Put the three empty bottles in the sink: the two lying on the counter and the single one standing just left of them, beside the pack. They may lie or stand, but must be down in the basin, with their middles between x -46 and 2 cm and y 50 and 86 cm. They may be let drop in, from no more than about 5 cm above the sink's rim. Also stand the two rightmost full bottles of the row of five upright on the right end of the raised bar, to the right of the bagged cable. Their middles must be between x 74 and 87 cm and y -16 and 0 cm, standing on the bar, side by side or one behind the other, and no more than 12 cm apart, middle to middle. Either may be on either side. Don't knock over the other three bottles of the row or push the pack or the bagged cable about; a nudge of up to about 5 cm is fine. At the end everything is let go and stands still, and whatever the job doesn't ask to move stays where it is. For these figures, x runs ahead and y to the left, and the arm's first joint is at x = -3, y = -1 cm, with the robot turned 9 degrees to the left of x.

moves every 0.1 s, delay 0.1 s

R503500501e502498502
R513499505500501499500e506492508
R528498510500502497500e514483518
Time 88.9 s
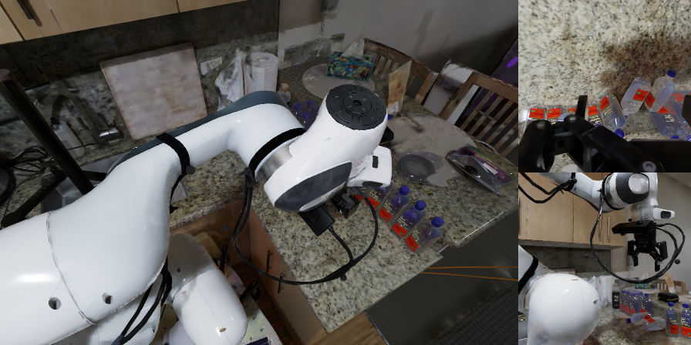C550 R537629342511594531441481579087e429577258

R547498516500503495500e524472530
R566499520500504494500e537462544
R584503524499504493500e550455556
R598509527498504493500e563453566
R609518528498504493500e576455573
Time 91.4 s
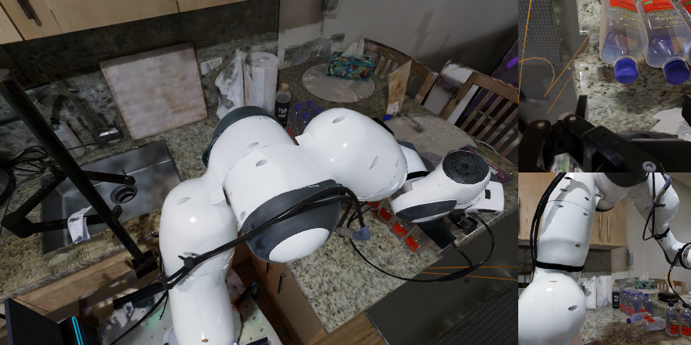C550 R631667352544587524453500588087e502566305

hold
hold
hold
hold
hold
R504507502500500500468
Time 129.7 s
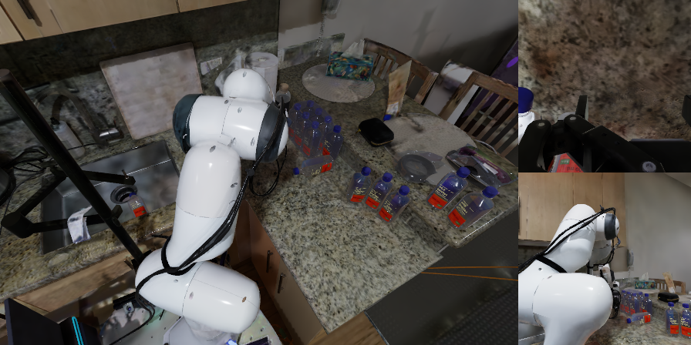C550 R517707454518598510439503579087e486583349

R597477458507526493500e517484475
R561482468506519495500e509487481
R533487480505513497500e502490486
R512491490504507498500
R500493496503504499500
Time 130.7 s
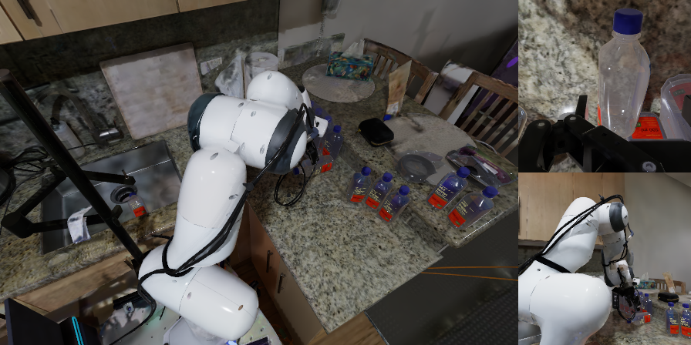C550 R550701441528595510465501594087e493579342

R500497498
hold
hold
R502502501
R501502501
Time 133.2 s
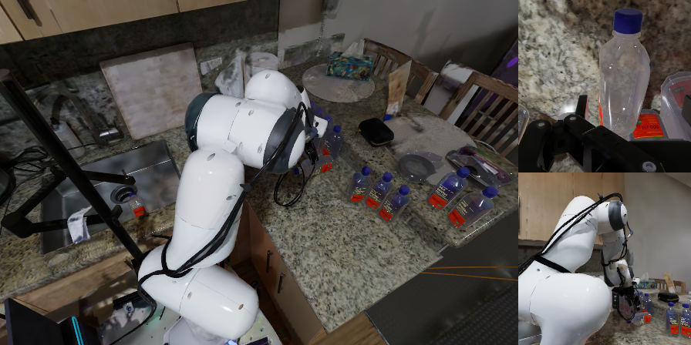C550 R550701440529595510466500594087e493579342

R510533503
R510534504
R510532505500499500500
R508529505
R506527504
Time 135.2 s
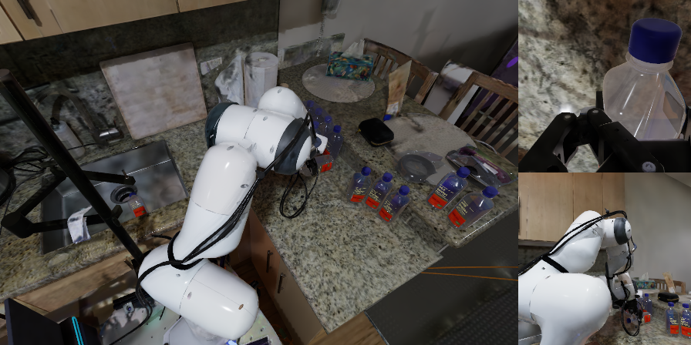C550 R554721442529595511464500593059e498589350

R499500498
R499500498
R499500498
R498486496
R497472495
R493453488
R489436480
R484428469
R478425461
R474427456497499502490
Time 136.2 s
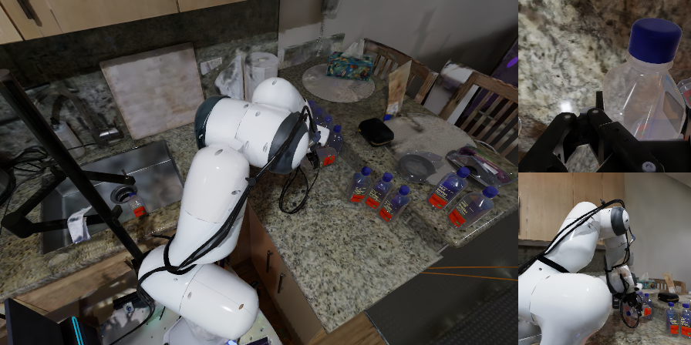C550 R553706440531594513465499594059e494581343

R473429454497499503490
R473431453497498503490
R474432453497498503490
R476441458498498503490
R478449462498498503490
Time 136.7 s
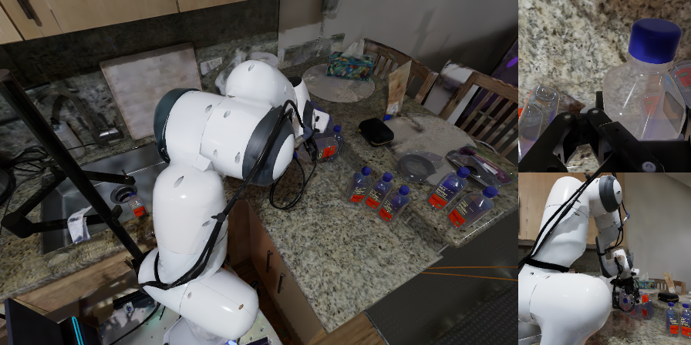C550 R546682428532594512466499594059e485566325

R483467472498498503490
R488481481497498503490
R492492488497498502490
R494497493497498502490
R496498495498498502490
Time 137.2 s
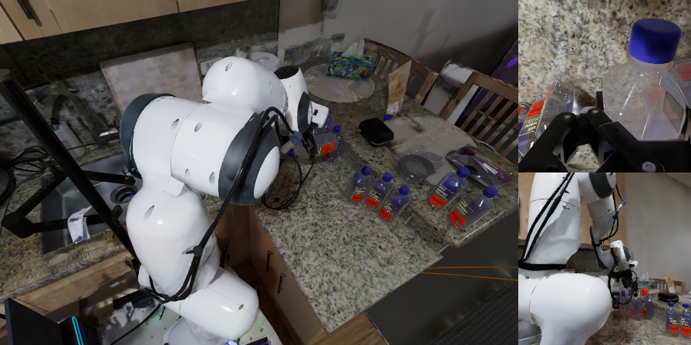C550 R543672421531594512466499594059e480561315

R496496496498498502490
R497496497498498502490
R498495498
R499496499
R500497501
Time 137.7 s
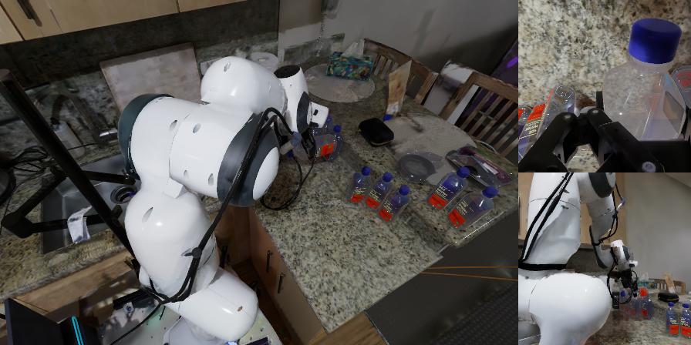C550 R541672419529595511464500593059e479561314

hold
hold
R501501502
R501501502
R501501502
R501501502
R501501501
R501501501
R501502501
R501502501
R501502501
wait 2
R496502505500499500490e500501502
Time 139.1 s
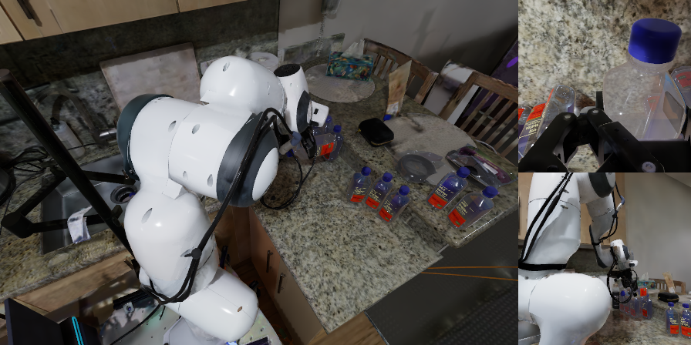C550 R541671419529595511464501593059e479561314

R482506515500493501490e500502508
R459512531499485503490e500505516
R429521549498476505490e499509527
R400529564498467507490e497513538
R373538572498460508490e494518547
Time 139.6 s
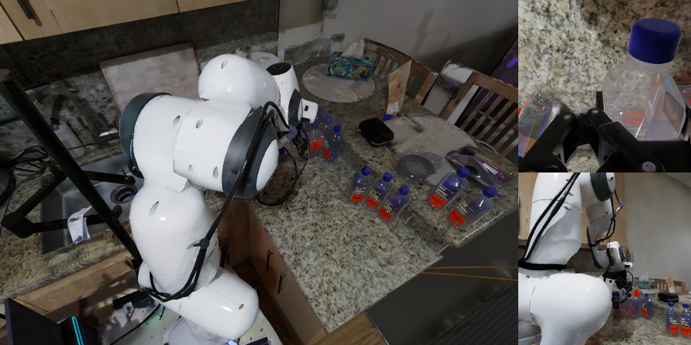C550 R529675428524596513450501587059e479562318

R405530554499469506490e496515537
R390534551499466507490e492519541
R370538547500460509490e487523545
R397529537501468507490e488519535
R368535532501463509490e481524540
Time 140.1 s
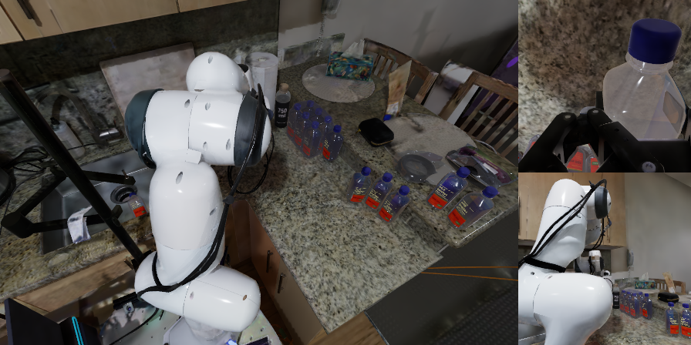C550 R484687447506599516417496555059e476568332

R346539522501457511490e475529543
R380530516501467509490e480524533
R359534505501464511490e472529536
R346536492502460513490e466533535
R382527493503469510490e473526527
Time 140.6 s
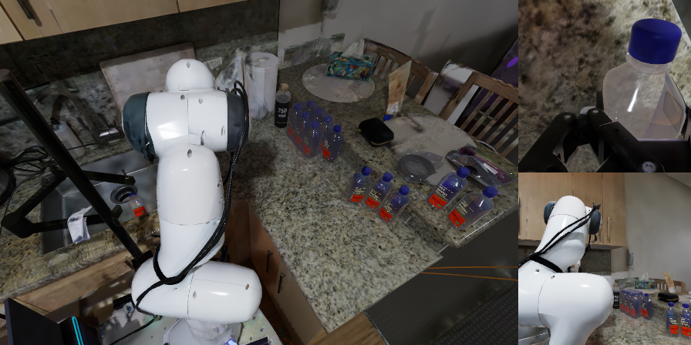C550 R432700452485598512402484511059e467577345

R369529480503468512490e467530526
R365529469503467513490e464533524
R399521476503475510490e473526518
R394522468503475511490e469528517
R398521462503475511490e468529514
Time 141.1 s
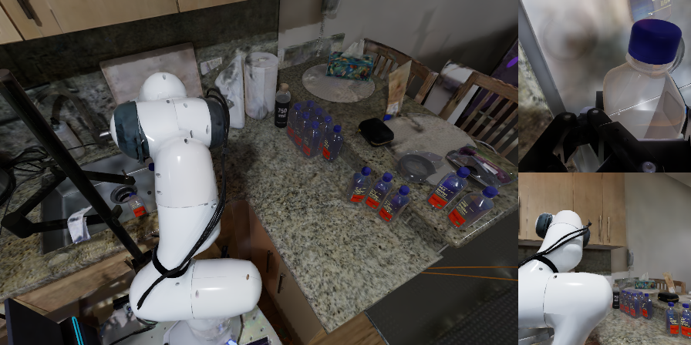C550 R382710440467594502409469471059e456587354

R400519458503476512490e467529512
R412517460503480511490e470526509
R439513473503486508490e477519506
R467508489503492505490e487512504
R487503501503497502490
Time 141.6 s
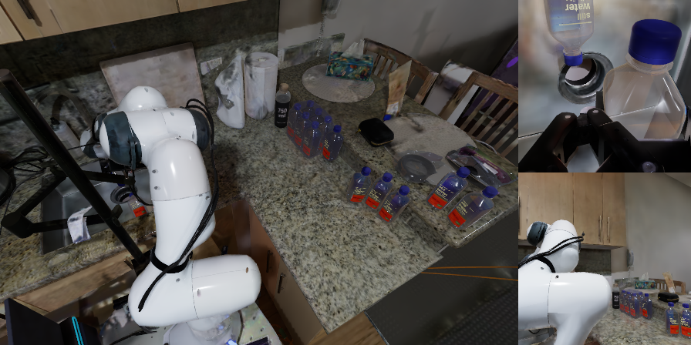C550 R350716425456589491425458449059e446595358

R496500506503499501490
R498499505
R499500503
hold
hold
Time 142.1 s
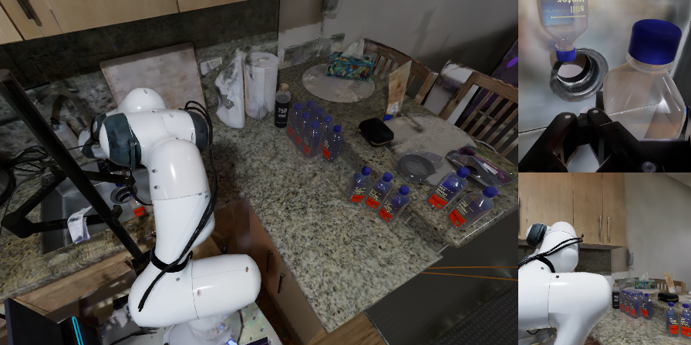C550 R348716425455589491427457447059e445597358

hold
hold
hold
hold
hold
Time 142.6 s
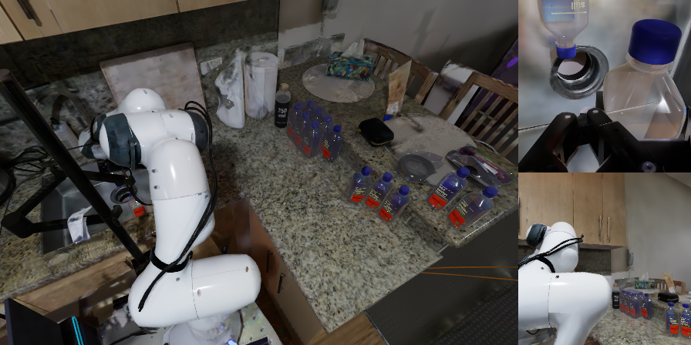C550 R348716426454589492427458447059e445597358

hold
hold
hold
hold
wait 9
R501499499500500500529
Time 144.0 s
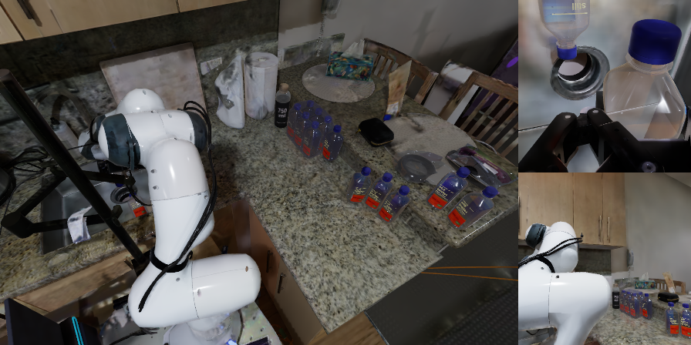C550 R348717426455589493427458447059e445597358

R501499499500500500529
R500500500500500500529
R500500500500500500520
R500501500500500500511
hold
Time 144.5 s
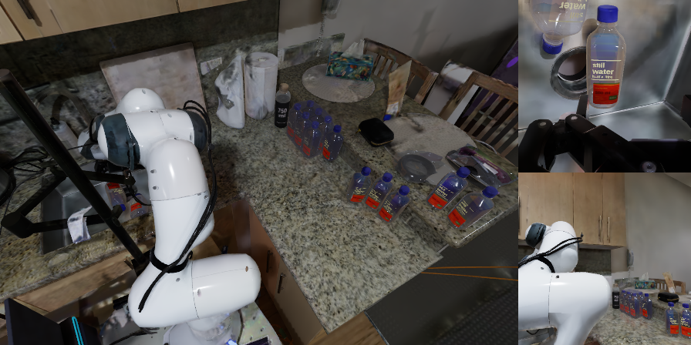C550 R348716425455589493427458447087e445596358

hold
hold
hold
hold
hold
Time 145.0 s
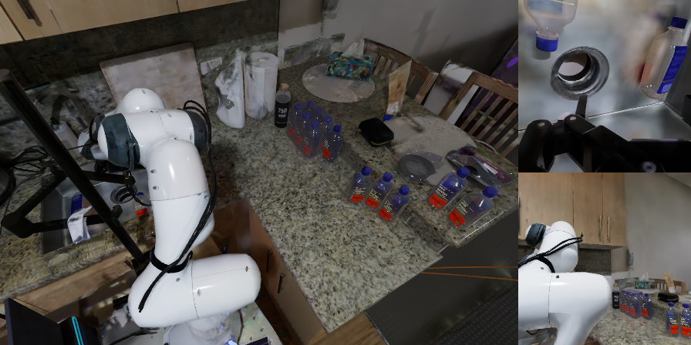C550 R348716425455589493427458447087e445596358

hold
hold
hold
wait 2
R513498514500503499500e505499502
R551491550502511497500e518496503
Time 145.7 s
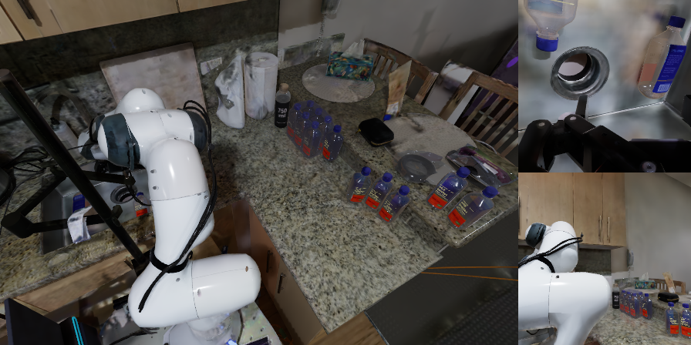C550 R348716426455589493426458447087e446596358

R612478598504522493500e538490505
R601477587503520494500e535490504
R656463609504528490500e551485502
R611472570501520492500e535489500
R675458585502530489500e549485495
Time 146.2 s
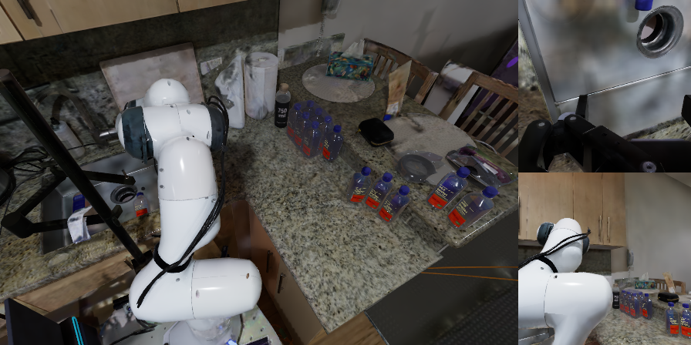C550 R387710456461592510413467465087e457593359

R628468555500522492500e534489495
R704450562501534488500e551484489
R649462538499525491500e537489491
R599474520498517493500e524493494
R658458514498527491500e535489487
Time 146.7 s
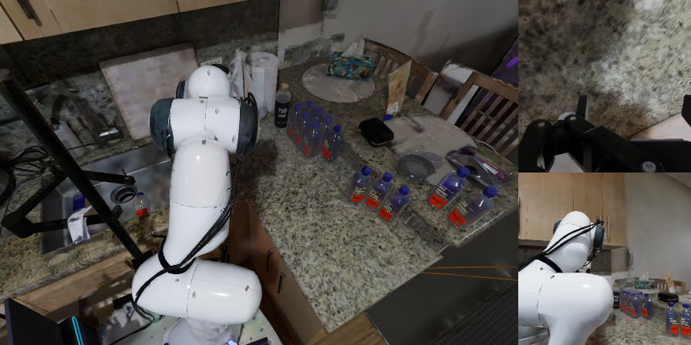C550 R450695480479594525402479497087e474588356

R618469508498522492500e525493490
R707444494499535488500e543486479
R657456488498527491500e533490483
R603470487498518495500e522493488
R634458468498525493500e526491482
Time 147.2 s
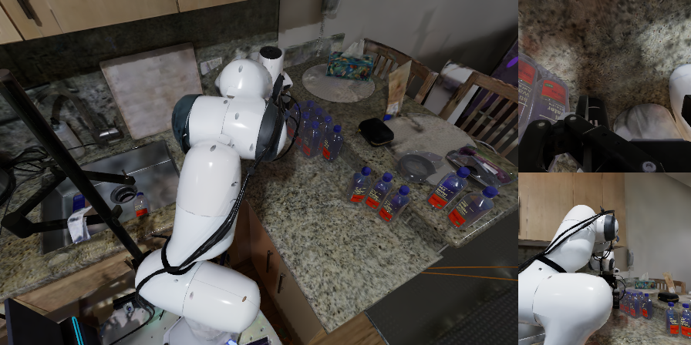C550 R510679480499595532405489530087e486583350

R594470475498519495500e517494488
R647453450498528492500e527491479
R606465459497521494500e520494484
R615460446497523494500e521493481
R587469454497519495500e516495485
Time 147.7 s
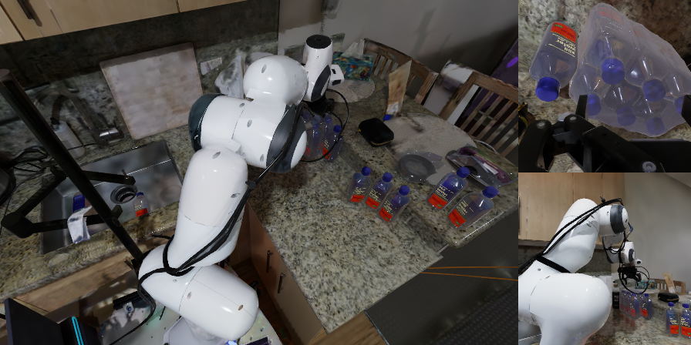C550 R556664467516594531417496555087e494580342

R555480468497513497500e510498491
R525491483496507499500
R503500495496503500500
R496503500496502500500
R497503500497501500500
